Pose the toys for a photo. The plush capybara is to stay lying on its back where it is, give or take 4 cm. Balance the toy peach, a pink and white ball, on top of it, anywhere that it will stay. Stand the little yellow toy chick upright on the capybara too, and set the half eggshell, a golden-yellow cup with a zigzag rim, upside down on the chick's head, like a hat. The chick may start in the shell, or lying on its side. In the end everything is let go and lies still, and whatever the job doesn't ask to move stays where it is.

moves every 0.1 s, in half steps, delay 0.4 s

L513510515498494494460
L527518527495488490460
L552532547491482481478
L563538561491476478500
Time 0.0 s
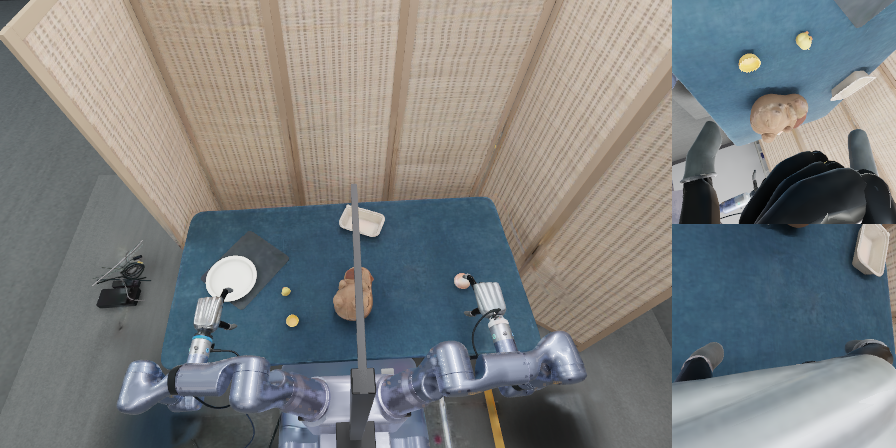C557 R594800374450576540502455589102e619729303 L399804364569562537483464592100e378731293

L580552576489472471500
L590560585488470467500
L598570587488470465500
L598576587488470467500
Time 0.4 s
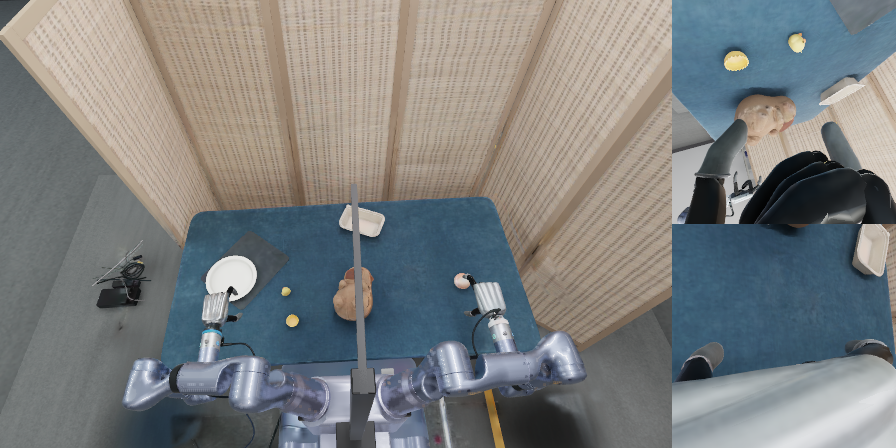C557 R594800374450576540502455589102e619729303 L406810373569558543468471590058e380738298

L584582579489472471500
L574582570491474476500
L554582549493482484500
L544578534495490488500
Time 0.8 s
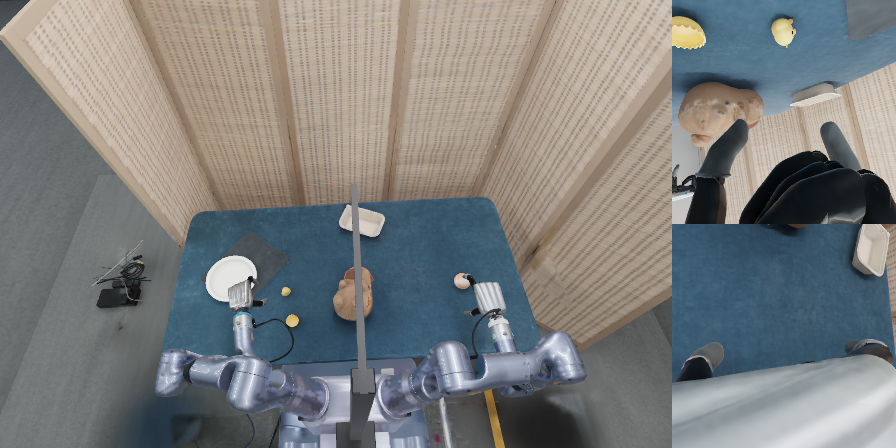C557 R594800374450576540502455589102e619729303 L422823390569549554445488582058e389757308

L521568517496494496500
L514556507
L506532502
L506512500
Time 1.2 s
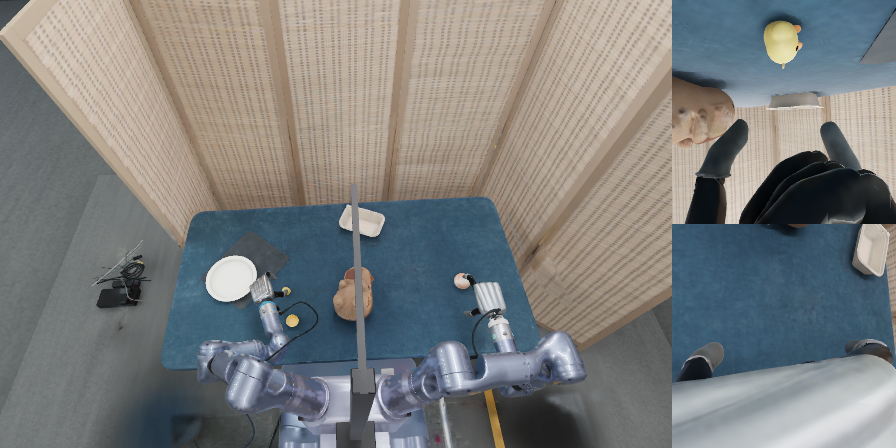C557 R594800374450576540502455589102e619729303 L433839401567542561433499574058e404772317

L504500500
hold
hold
L504506500
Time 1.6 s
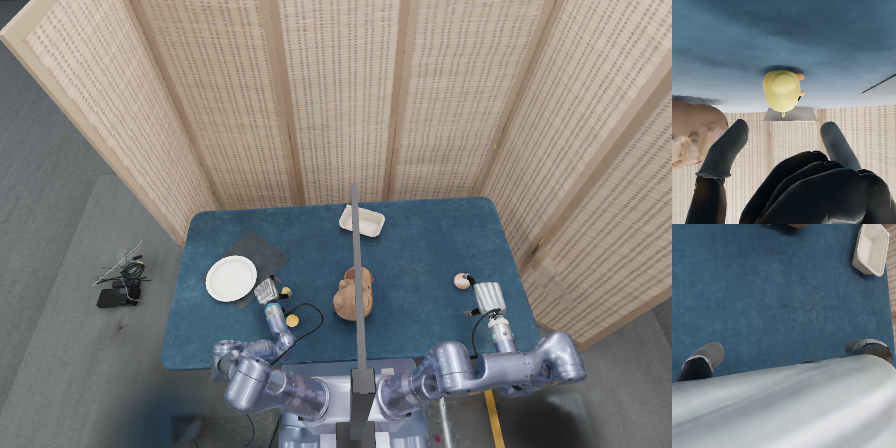C557 R594800374450576540502455589102e619729303 L434846402566543561432500573058e410776318

L504512498
L504514498
L504514500
L504514500
L504514500
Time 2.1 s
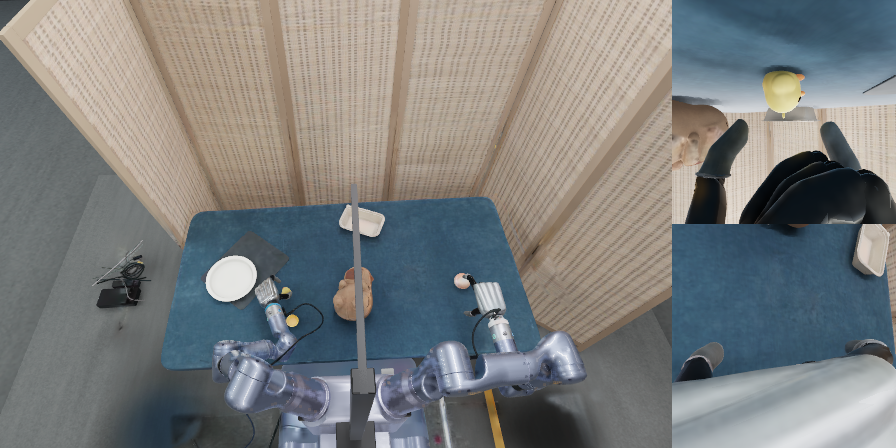C557 R594800374450576540502455589102e619729303 L434847402566543562432500573058e411776318

L502514500
L502516500
L502514498e509498513
L504514498e507498514
